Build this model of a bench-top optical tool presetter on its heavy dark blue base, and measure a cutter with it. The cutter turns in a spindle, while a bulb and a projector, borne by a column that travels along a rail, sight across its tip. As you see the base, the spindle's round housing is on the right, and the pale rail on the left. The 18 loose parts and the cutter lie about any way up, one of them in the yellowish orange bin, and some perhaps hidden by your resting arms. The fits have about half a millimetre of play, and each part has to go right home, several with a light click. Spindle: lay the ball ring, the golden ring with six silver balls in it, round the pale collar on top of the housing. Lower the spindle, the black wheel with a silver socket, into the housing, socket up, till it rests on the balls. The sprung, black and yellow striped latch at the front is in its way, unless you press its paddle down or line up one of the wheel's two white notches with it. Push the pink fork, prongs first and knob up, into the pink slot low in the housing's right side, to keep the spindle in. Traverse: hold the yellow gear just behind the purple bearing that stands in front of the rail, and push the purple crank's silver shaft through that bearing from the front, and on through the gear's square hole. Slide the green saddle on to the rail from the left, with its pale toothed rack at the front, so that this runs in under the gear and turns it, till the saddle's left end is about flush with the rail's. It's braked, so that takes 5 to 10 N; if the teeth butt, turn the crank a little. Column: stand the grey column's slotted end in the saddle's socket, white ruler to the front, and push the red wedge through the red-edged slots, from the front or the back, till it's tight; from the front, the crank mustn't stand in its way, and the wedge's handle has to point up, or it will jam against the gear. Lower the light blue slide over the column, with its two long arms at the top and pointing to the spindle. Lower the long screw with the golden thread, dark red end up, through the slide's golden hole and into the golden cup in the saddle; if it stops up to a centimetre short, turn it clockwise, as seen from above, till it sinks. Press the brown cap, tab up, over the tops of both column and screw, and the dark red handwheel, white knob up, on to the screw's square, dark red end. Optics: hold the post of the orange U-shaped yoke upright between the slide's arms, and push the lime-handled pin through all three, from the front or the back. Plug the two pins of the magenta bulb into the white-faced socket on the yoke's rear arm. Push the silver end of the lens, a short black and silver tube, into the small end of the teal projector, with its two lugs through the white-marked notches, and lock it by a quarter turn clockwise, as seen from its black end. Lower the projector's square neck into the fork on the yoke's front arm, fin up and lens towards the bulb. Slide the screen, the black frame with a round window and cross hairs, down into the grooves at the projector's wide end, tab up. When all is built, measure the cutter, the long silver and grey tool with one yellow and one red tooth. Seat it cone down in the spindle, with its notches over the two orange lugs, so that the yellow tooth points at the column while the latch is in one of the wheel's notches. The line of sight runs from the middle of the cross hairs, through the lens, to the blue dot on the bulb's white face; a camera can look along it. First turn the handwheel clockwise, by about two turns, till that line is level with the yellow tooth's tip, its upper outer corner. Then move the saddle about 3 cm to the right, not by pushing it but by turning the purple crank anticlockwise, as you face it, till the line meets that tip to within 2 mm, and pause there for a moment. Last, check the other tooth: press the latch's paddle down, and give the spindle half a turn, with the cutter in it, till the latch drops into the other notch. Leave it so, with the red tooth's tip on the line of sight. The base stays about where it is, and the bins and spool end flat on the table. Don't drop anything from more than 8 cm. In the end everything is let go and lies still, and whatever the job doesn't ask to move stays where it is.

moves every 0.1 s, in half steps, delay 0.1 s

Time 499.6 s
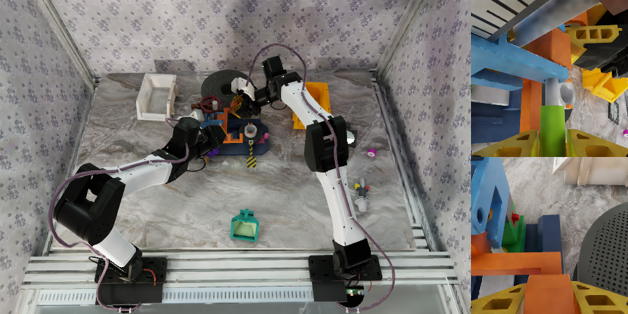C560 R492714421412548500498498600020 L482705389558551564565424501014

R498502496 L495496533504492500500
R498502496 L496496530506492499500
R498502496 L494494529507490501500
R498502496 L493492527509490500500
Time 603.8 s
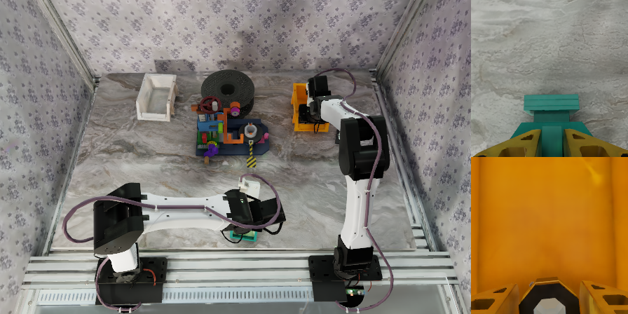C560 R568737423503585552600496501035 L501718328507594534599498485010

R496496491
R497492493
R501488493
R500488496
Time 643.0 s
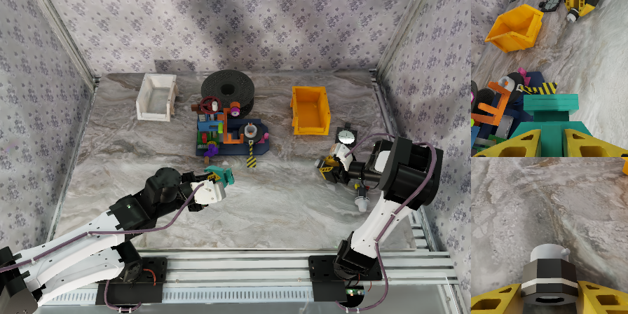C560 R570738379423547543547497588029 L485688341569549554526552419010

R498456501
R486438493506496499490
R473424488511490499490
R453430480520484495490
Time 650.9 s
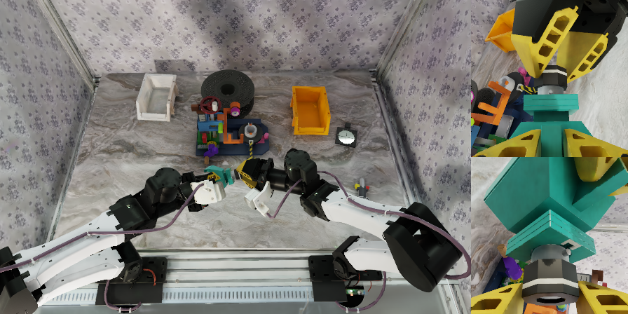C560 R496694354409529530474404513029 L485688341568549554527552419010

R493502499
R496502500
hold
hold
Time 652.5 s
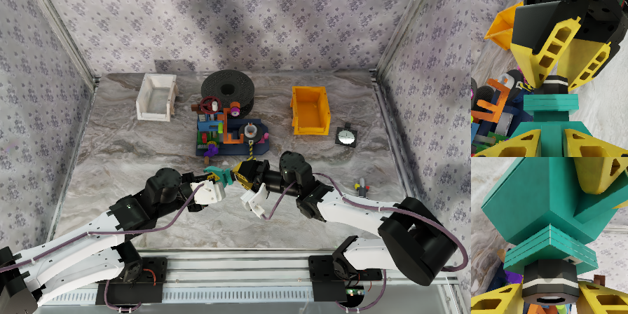C560 R494695353409528530474404513029 L484689341568550554527552419010

L501496502
L501496502
L503496501
L503494501
L503494501
L503494501
L503494501
L503494501
L503494501
L502496499
R497500497484500499490 L502496499
R495502498470502496490 L504494498
R497504497458506495490 L504496498
R498504496451508494490 L505496498
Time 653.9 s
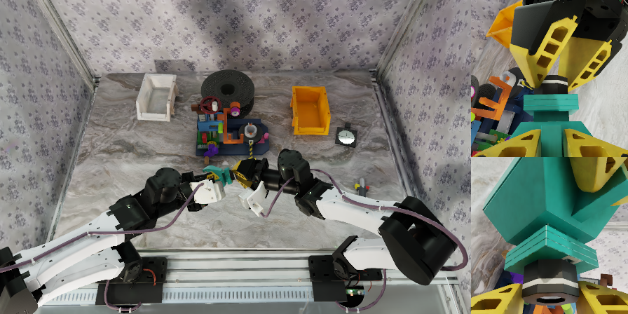C560 R493695355410533529473407523029 L484689342566550555528552419010

R501504493449508495490 L506496495
R502506490445508494490 L506496495
R502506490442510493490 L506496495502506499491
R502504490442508493490 L506496495502506499491
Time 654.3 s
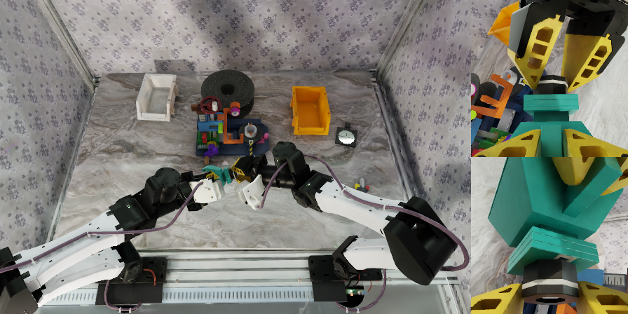C560 R493697355414544526471416545029 L483689342566550556529552419010

R502504490443508495490 L506496495
R503504488443508495490 L506496495
R503504488444508497490 L506496495
R503502488444508497490 L506496495
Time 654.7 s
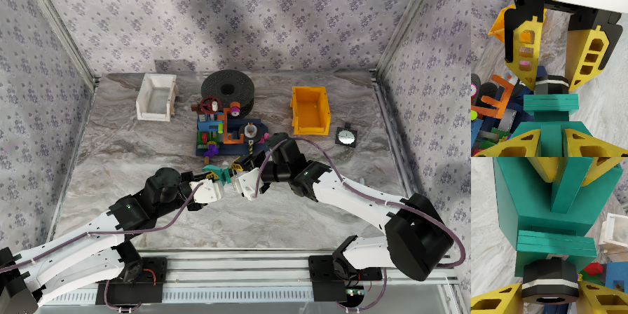C560 R494698356418554519470431566029 L483689342566550556528552420010

R503502488442508498490 L506496495
R503502488442508498490 L506496495
R501502488442508498490 L506496495
R501502488442510498490 L505496496
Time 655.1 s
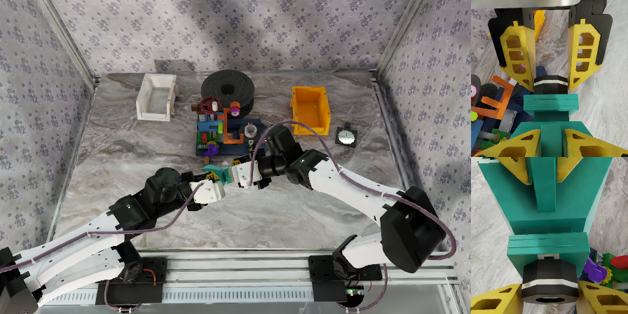C560 R494700355421561509472451582029 L484689342566550556527553420010

R501500488442510498490 L505496496
R501500488442510498490 L505496496
R502498490442510498490 L505496498
R502498490442512498490 L504496498
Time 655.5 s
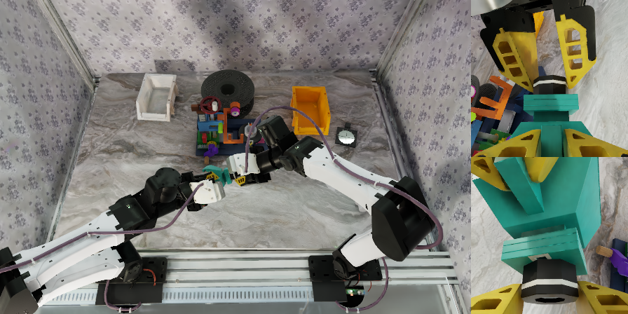C560 R495701354424565498475474593029 L484689342567550555527553419010

R500498491442512498490 L504496498
R500498491443512500490 L504496498
R500496491443514500490 L504496498
R501496493441514501490 L504496498
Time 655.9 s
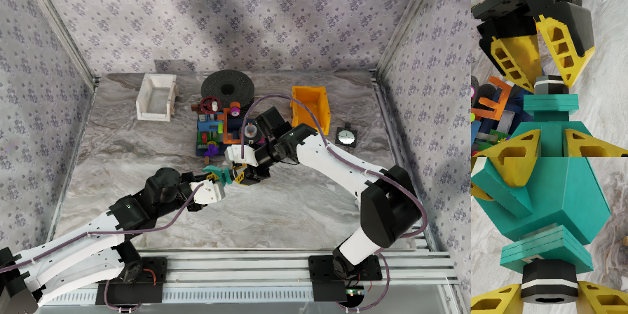C560 R495703353427567486480499598029 L484689342567550555527552419010

R499496494440514499490 L503494501
R498494495440514499490 L503494501
R498494496454512501490 L503496501
R498494496469510503490 L503494501
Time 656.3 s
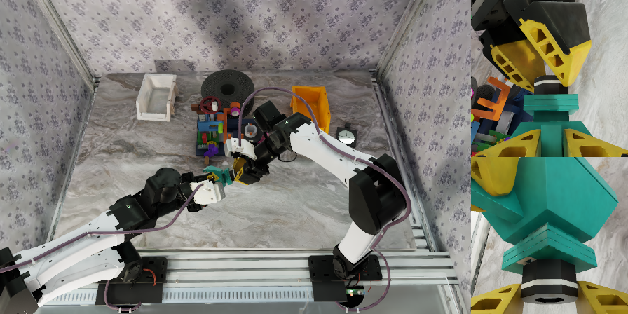C560 R496704351429566475484520597029 L484689342567551554527551419010

R498494496477510506490 L503494501
R497494499477510506490 L503494501
R497494499477510506490 L503494501
R497494499477510506490 L503494503
R497494499477510508490 L502494504
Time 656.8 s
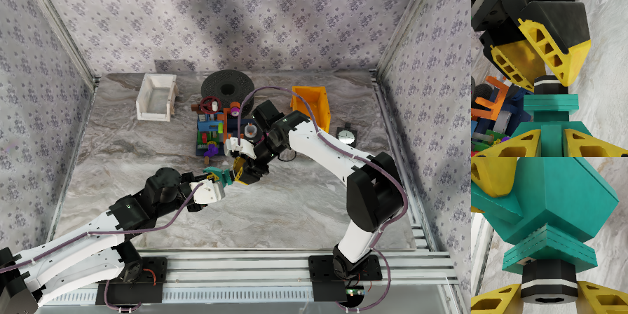C560 R496704351429566474484521596029 L484689342568551554527550418010

R497494499477510508490 L502494504
R497494499479510507490 L502494504
R497494499479510507490 L502494504
R497494499479510507490 L502494504
R497494499477510508490 L502494504
R497494499479510507490 L503494503
R497494499479510507490 L503494503
R497494499479510507490 L502494504
R499498498488504503490 L502494504
R499502498500500500490 L502494504
R499502498500500500517 L502494504
R500502500500500500517 L502494504
R500502500500500500513 L500496504
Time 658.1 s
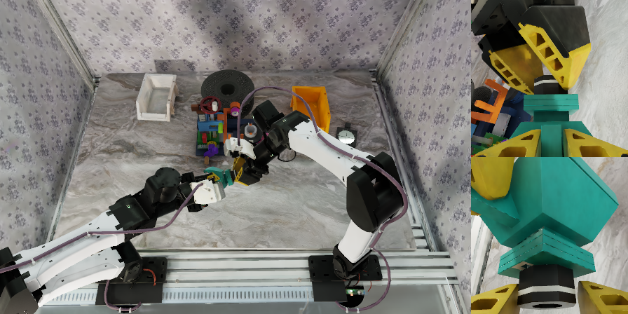C560 R495704351430566474485521597045 L485688341570549552526551418010

L493504508502494505491
L491504509502492504491
L491504509500492504491
R510496502 L491504509500492504491
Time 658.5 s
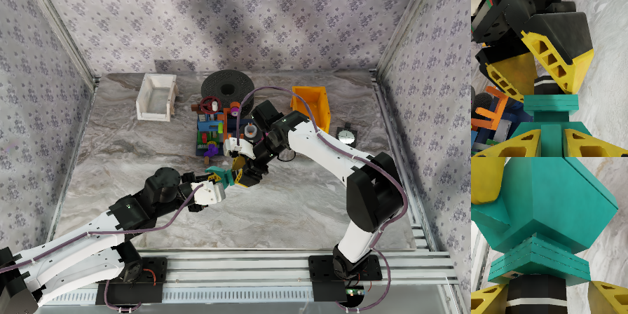C560 R496704351430566474485521597045 L485688341570549552525552418010

R515490504 L493504508499492503491
R523480507 L493504508499492503491
R533474509 L493504508499494503491
R543468507 L497498521488484503491
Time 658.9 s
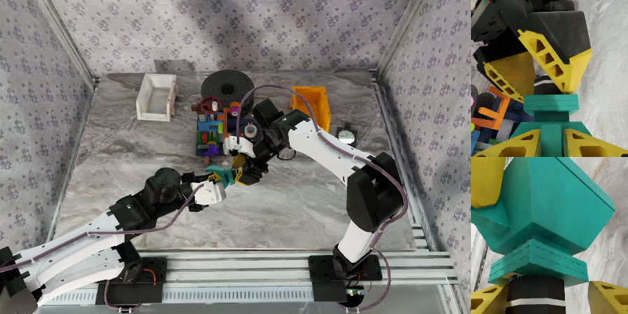C560 R495701353429566476484518597045 L485687341570547554526553419010

R553466505493500499500 L502492532477474502491
R555482525494498507507 L505486544465464501491
R553496540496496515507 L501492546461458500491
R552512551497494521511 L494504540461460502491
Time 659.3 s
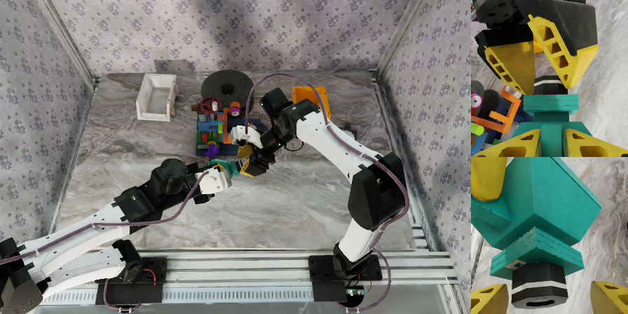C560 R501696360426564480485514598052 L489680347566550557537544418010

R548520557498492525508 L488518532462462504491
R544514559501492530500 L484524527464464508491
R531504534500492524500 L481526517471472509491
R529500535501492526508 L481524517473472508491
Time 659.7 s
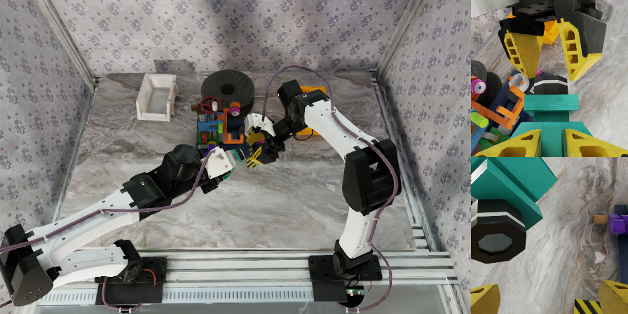C560 R507700373420557482484509598059 L491678353559555559550533420010

R532500541503490530508 L482522519475472507491
R536504556502492534500 L487518524472468506491
R537508538496496526500 L484520518477474506491
R536506536496496526507 L483520521475470507491
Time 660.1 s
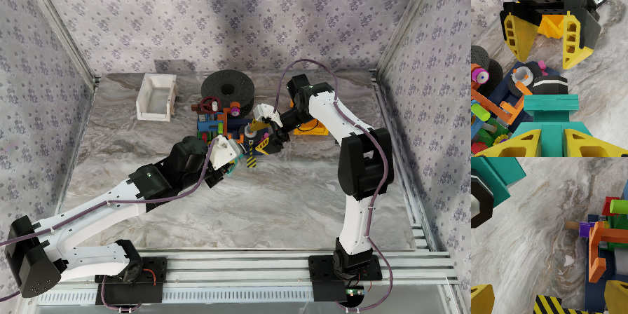C560 R510701384414548483481500598066 L492677357554559560559525423010

R535500539498494529507 L483520525472464506491
R530498537495494528500 L486520526475466507491
R536506530492496526508 L485520529472460506491
R534502522489498525508 L484522532470454507491
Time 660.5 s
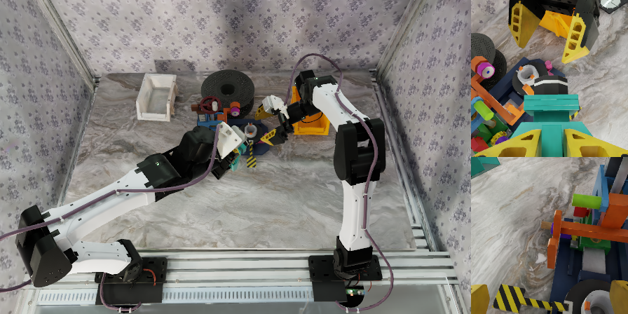C560 R513702394410539483478492597076 L493675361548563562569517429010

R525496506489498520500 L484522538469448505491
R518494492487500515500 L482524539469446505491
R515494480483500510500 L475530538472444506491
R513494481482502508500 L475530538473442508491
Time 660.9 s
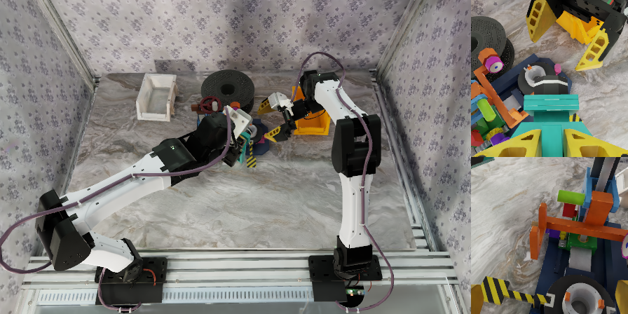C560 R514702396408534482477488597079 L497673369538567564583507444010

R514494483482502508500 L472532535475440507491
R515498484483502506500 L471532533477440508491
R514500487482502504500 L468536530479440507491
R510502489486502502500 L464536527482442508491
